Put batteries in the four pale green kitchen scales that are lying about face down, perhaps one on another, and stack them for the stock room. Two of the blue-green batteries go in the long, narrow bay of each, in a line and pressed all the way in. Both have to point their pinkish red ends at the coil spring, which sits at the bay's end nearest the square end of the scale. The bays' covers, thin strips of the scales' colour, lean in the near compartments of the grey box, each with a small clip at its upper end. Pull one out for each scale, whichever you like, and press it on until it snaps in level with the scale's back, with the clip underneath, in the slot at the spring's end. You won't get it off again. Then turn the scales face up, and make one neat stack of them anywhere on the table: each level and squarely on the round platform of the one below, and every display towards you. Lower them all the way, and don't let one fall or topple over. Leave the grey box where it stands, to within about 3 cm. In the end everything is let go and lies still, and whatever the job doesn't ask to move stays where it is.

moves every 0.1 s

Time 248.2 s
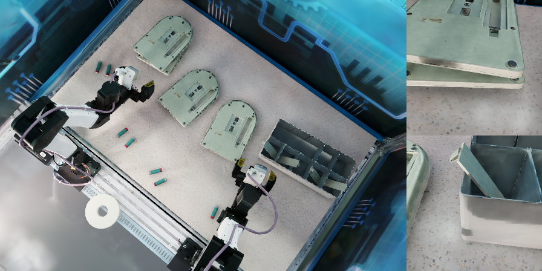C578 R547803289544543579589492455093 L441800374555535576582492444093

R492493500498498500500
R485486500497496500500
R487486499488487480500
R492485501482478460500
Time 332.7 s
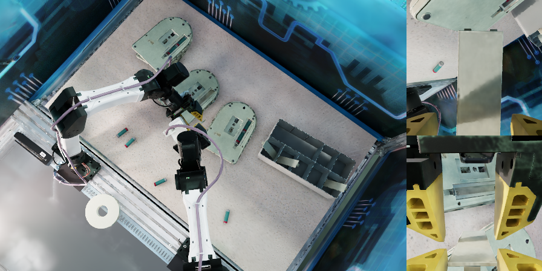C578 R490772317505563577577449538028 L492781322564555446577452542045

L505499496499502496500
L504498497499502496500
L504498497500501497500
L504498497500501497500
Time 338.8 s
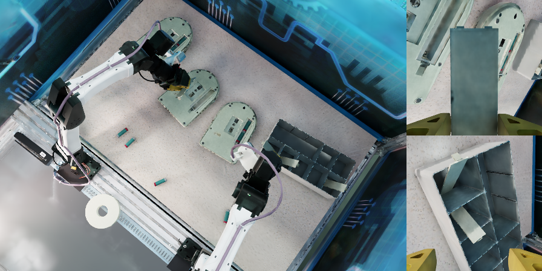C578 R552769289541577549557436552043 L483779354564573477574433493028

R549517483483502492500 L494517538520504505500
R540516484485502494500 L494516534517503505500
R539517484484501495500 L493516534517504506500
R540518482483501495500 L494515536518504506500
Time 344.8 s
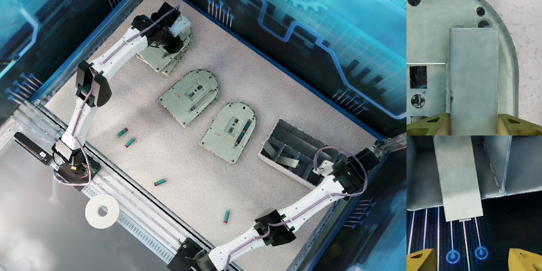C578 R622789270547588489554482582043 L472798406529591528570500429028

R502520499498500504500 L499503499
R501523499498500505500 L499505498
R499531497496500507500 L499506498499501500500
R498537496495500509500 L499508498
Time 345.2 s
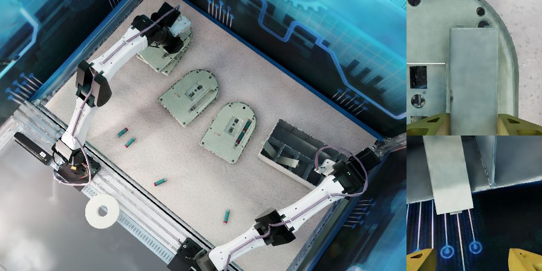C578 R623788271549587490554480582043 L472798406529591528570500429028

R498537496495500509500 L498509498
R497536495495500509500 L499510497498501501500
R494533494495500509500 L499510497
R493529493495500509500 L500508498
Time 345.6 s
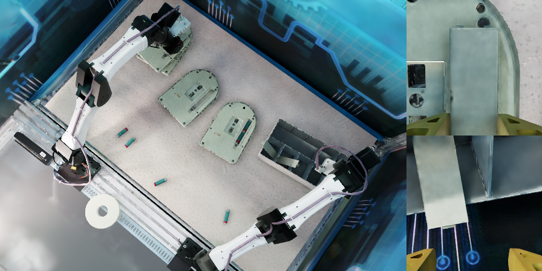C578 R624790271548587490554480582043 L471798405529592528570500429028

R493528493495500508500 L500508498
R493528493495500508500 L500508498
R493528493495500509500 L500508498
R493526493496500508500 L500508498
R495523494496500507500 L500508498
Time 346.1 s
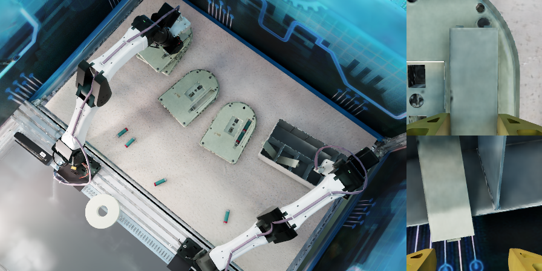C578 R623794271545588488554483582043 L471798405529592528570500428028

R495518495497500506500 L500508497
R498510497499500503500 L500507498
R498504498 L500506498
L502502500
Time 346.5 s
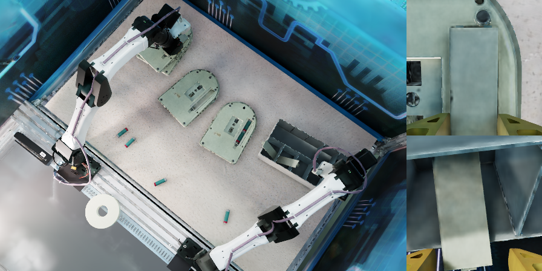C578 R622798269542590485555488583043 L471800405528592527570499428028

R499498501 L502501500
R499498501
R499498501
R499498501
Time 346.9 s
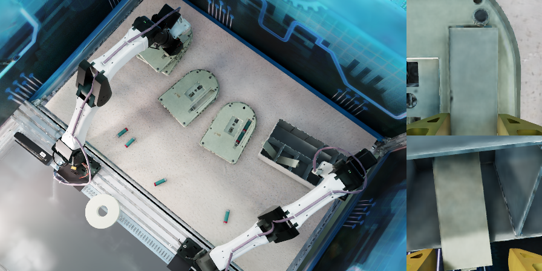C578 R622798269542590485555488583043 L471800405528592526569499428028

R499498501
R499498501
R499498501 L500498501
R499498501 L500498501
R499498501501499500481 L501498501
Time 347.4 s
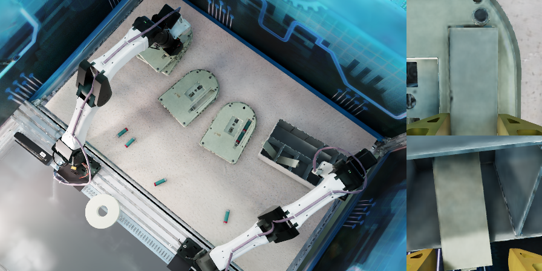C578 R622798269542589485555488583039 L471801405528592526569499428028

R499498501501499500481 L501498500
R499497501501499500489
R499497503
R499497503
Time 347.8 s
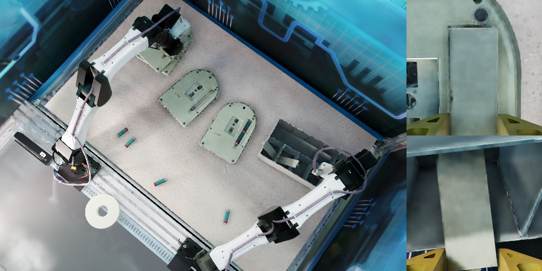C578 R623798269542589484555489583029 L471801405528592526569499428028

R499497503
R499497502502499500506
R499497502
R499497502
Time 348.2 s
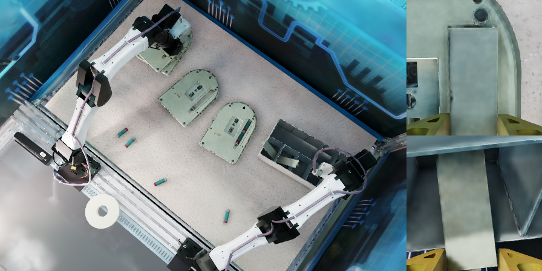C578 R623798269542589485555488583029 L471801405528592526569499428028

R499497502
R497487500500500499500
R496477498499501497500
R496462497499501493500
R497450496500502489500
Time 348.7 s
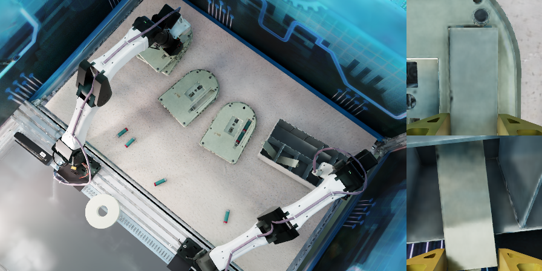C578 R622796268542589485555488583029 L471801405528592526569499428028

R499441494500502486500
R501438493500503484500
R504443493500503484500
R504460494498503487500
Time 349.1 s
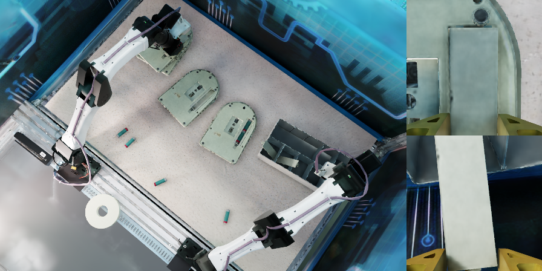C578 R621782267550586489554480582029 L471801405528592526569499428028

R504469493498503489500
R503472493498503490500 L500499501
R504469493500503489500
R507464494501503488500
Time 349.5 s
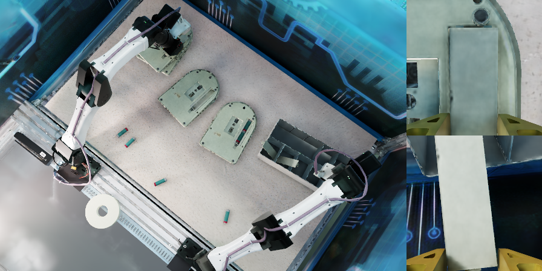C578 R620780266550586488554480582029 L471801405528592526569499428028

R508463495501503487500
R508465497502503487500
R508465497502503487500
R508465496502503487500 L500499501
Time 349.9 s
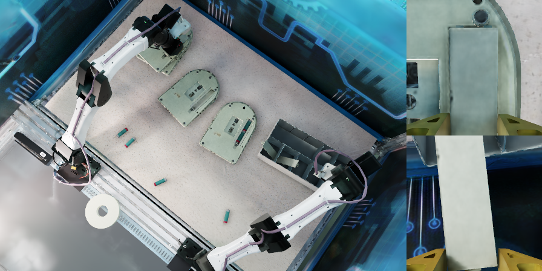C578 R619776266552585490553478582029 L471800405529592526569499428028

R509467497502503488500
R509473497501503489500
R509477497500503490500
R509477497500503490500
R509477497500503490500
R509477497500503490500
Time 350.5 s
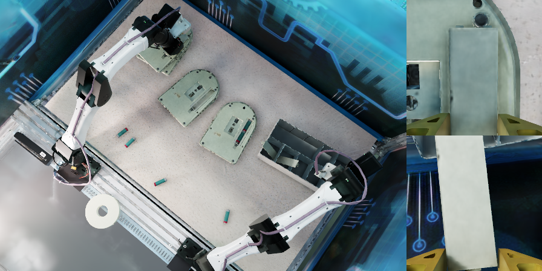C578 R620774266554584490553476581029 L471800405529592527569499428028

R508478497500503491500
R507480498501502492500
R504485499501502494500
R502491500501501496500
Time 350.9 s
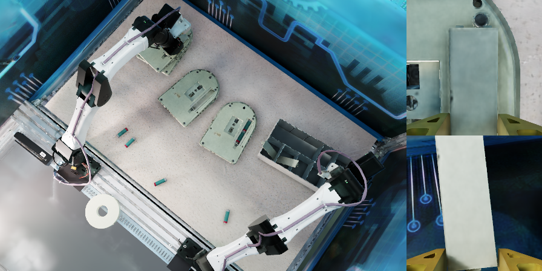C578 R622768265560579490552471580029 L471800405529592527569499428028

hold
R500505501
R499509501
R499510500499500503500
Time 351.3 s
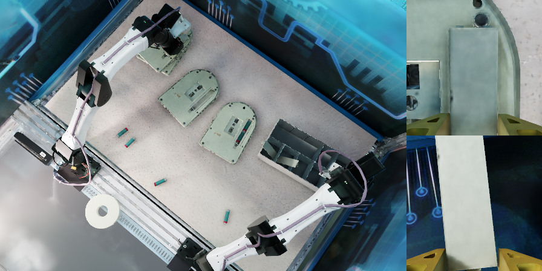C578 R622767265562578490552470580029 L471800405529592527569499428028

R499508500
R499507501
R499507501
R499507500
R499507500
R499507501
R499506501
R499506500
R499506500
R500506501
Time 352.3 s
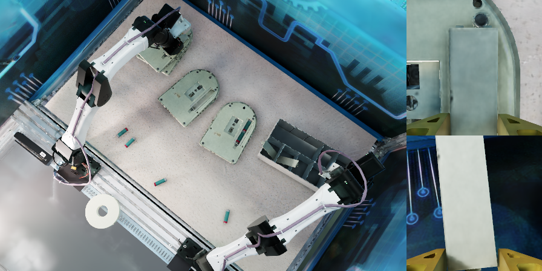C578 R622767264561578489552470580029 L471800405529592527569499428028

R500506501
R500505501
hold
hold
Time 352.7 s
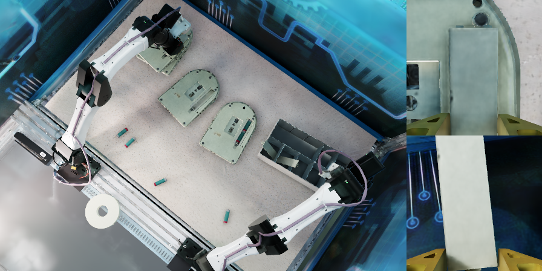C578 R622768265560579489553471580029 L471800405529592527569499428028

hold
R492490505505502500500
R484479508509505500500
R473484514513509500500
R464494519516510500500
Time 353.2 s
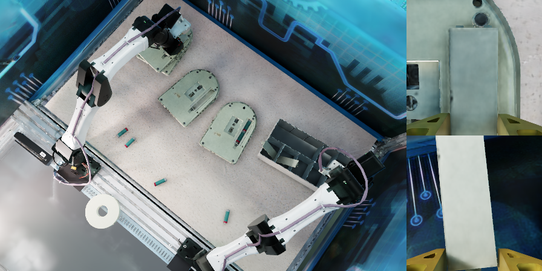C578 R618767266559580490558467575029 L471800405529592527569499428028

R460506520515510501500
R463493523520511496500
R470479527524513491500
R473476525524513490500
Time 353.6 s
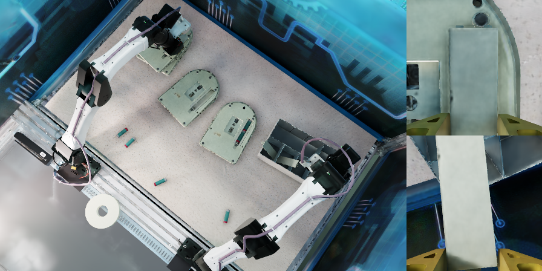C578 R604774271552585492567465566029 L471800405529592527569499428028

R471480526524513492500
R469486526524514494500
R471488524523513495500
R469488525523514496500
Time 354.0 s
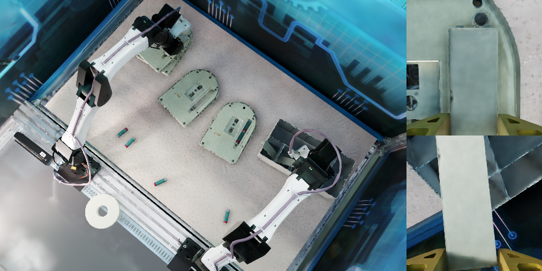C578 R593776276552585497574457551029 L471800405529592527569499428028

R467486526524514496500
R469485525523513496500
R467485525523514498500
R466485526523515499500
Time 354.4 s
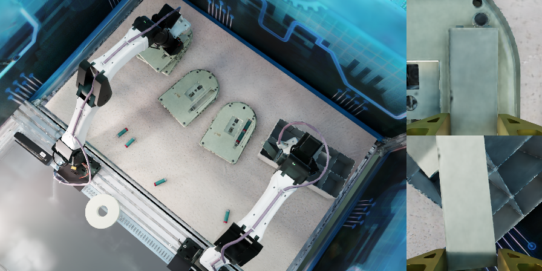C578 R582778283551586503580452536029 L471800405529592526569499428028

R468485524522514499500
R465486524522514500500
R464485524522515501500
R466484523522515501500
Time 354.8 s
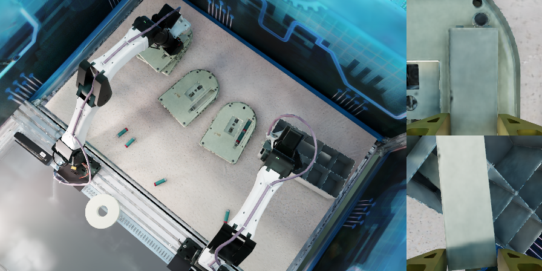C578 R570780289549587507585451519029 L471800405529592526569499428028

R465484524522515502500
R463484523521516503500
R466484522520515503500
R464484522520516504500 L500500500500500500514
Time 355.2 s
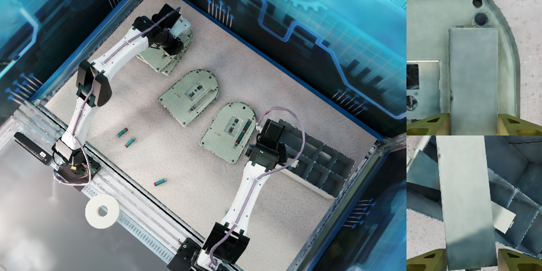C578 R558781296546588513589454502029 L471800405529592526569499428030

R462484521520516505500 L500500500500500500514
R463484519519515506500 L500500500500500500508
R462486519518515507500
R461489519518516507500
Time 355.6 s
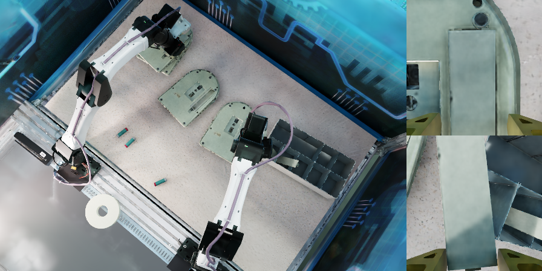C578 R546781303542589518590460484029 L471800405529592526569499428041

R464490518517516507500
R464498518516516508500
R466507518516517509500
R471511517515516509500
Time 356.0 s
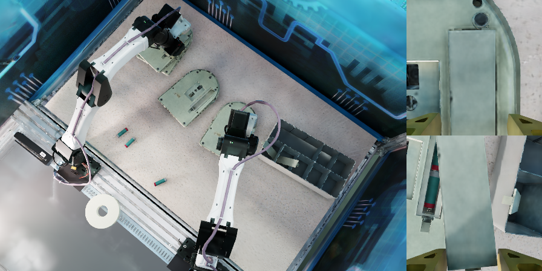C578 R535783307538590521590470468029 L471800405529592526569499428041

R479521516515516510500 L496491496
R488527515515516510500 L493484493
R493531513515515509500 L491478491
R496518514513510506500 L492477492
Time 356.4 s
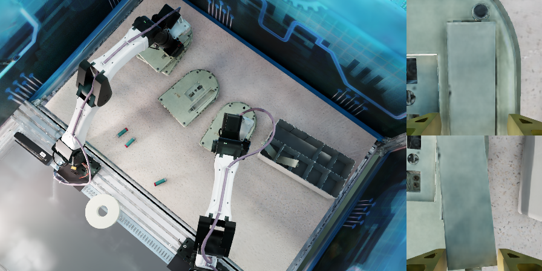C578 R530794307532592521586480453029 L471801404527593525569499428041

R499513516513508505500 L490474489501499500500
R501509516513507504500 L488471488
R501514513511507504500 L487470487501499500500
R500514510509505503500 L487470489
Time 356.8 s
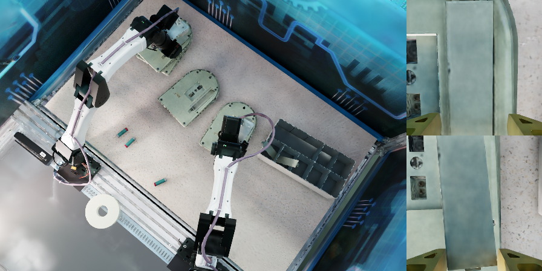C578 R528799308529592524584488447029 L468799401526594523569499428041

R501510511508505502500 L490473490
R502508510508504502500 L490476490501499500500
R503508509507504502500 L489478491
R503510508506503502500 L490478491
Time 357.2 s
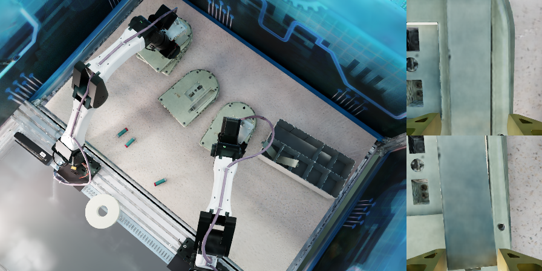C578 R527802309528592527582492443029 L467797400525594522569498428041

R504510507506503501500 L490477491501499500500
R505509507505503501500 L490476492
R505506506505503500500 L492477494
R505502507505502500500 L493477495
